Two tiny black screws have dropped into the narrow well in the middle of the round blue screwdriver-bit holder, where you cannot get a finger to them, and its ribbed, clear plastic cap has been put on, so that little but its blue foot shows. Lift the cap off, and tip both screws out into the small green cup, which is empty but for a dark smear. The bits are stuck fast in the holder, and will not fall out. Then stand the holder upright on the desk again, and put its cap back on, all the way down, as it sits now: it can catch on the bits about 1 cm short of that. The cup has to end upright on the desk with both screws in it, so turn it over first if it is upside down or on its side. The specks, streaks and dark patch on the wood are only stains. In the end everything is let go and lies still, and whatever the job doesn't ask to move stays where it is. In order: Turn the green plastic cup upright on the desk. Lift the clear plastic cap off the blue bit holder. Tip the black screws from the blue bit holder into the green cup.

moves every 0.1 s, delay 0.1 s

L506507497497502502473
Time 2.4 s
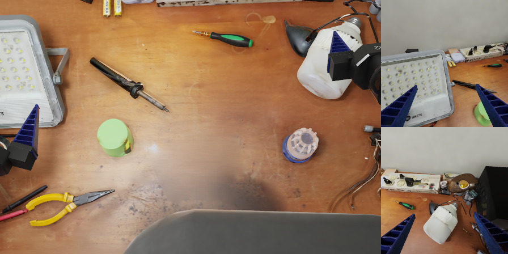C576 R556666327489557581599500513103e563663222 L421671305526528592596496474103e391622181

L513514494495504504474
L521522491491508506485
L526527490489510508500
L531531487486513510500
L534535485483515511500
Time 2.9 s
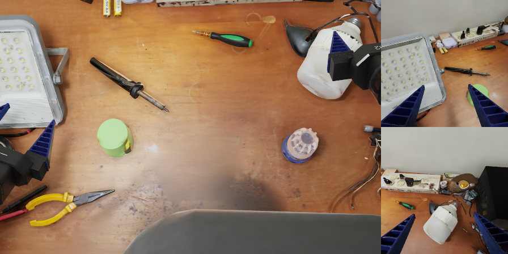C576 R556666327489557581599500513103e563663222 L431684300534548581592501461078e387621188

L532533486483517511500
L530531486484517509500
L525526488487515508500
L520523489489513507500
L516517492493510504500
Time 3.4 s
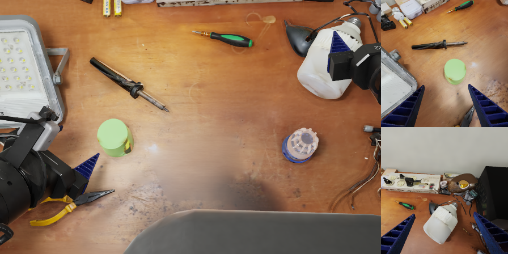C576 R556666327489557581599500513103e563663222 L445699292542573554578501437078e379619206

L512513494495508503500
L506507496497504501500
hold
hold
hold
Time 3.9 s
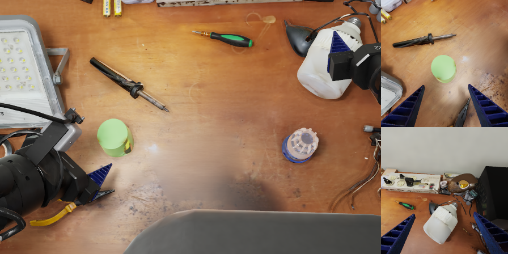C576 R556666327489557581599500513103e563663222 L448702291544576547573500432078e379621214

hold
L504507508
L508514515
L513520519
L514523519
L513522516500500500494
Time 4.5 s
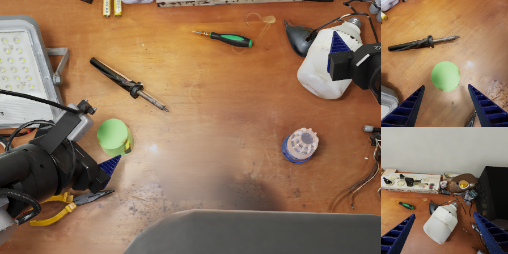C576 R556666327489557581599500513103e563663222 L453710297545576547573500432078e382628218

L511519513500500500494
L506511507500500500460
L502503502500500500460
L500500500500500501460
L500500500500500501460
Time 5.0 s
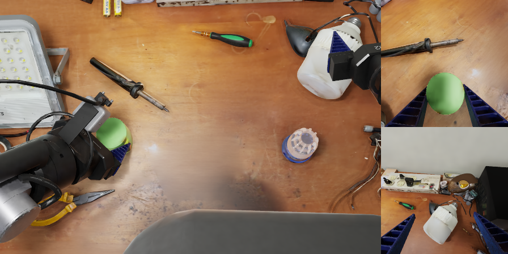C576 R556666327489557581599500513103e563663222 L455715300544576547573500432058e386635221

L500500500500500500460
L500500500500500500460
hold
hold
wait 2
R499502499502496500478 L500488500
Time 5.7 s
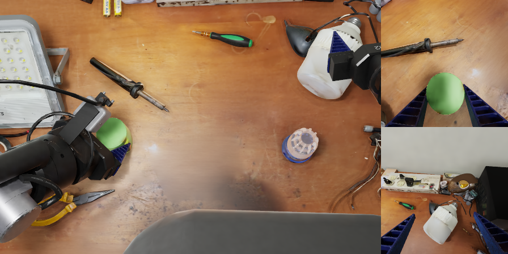C576 R556666327489557581599500513103e565663221 L455715300544576547573500432058e386634221

R498504499503492501478 L501475500
R501508497504488501488e537493477 L512471502496497492490
R500510496506484502500e547489472 L522475501492495486490
R496514492506478502500 L529478505490493481490
R492514491506475503500 L536480507487492477490
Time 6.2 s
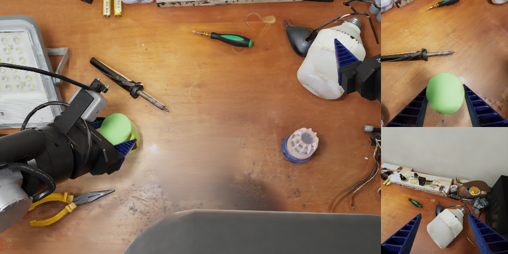C576 R551669326463548580591501542082e578659215 L463703300554573542575479438058e385633224

R484514488503471505500 L539482511484490474490
R474514484500467506500 L541482514482489471490
R462512482494468510500 L539483514481489470490
R451512478488470513500 L536484514481488470490
R450510480485477516500 L532485513480487470490
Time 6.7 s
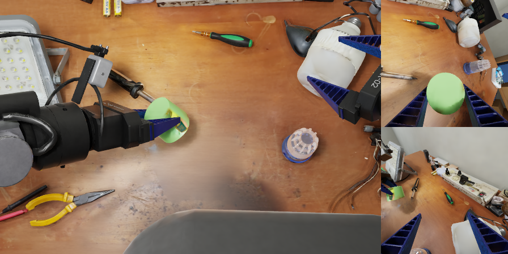C576 R534674316419539544553516584082e590654220 L485693305580549534559425468058e393641230

R454511482482484517500 L530486512480488469490
R463511485484490515500 L526488510479488469490
R471510489486495513500 L523490509478488470490
R480508492490498510500 L519492508479488471490
R485506494493498508500 L517493507479488471490
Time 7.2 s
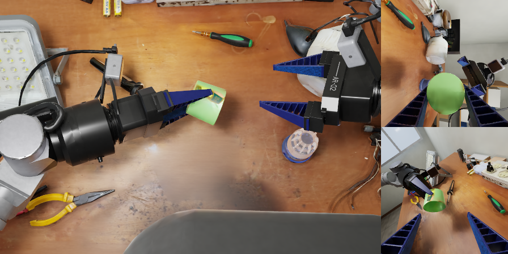C576 R517679309405525521531548582082e585655231 L499686310591513540510401510058e410655226

R493503497496499504500 L512496506481489475490
R497501499 L509497505483490477490
L505498504486491481490
L504500502487493485490
L502500502491495489490
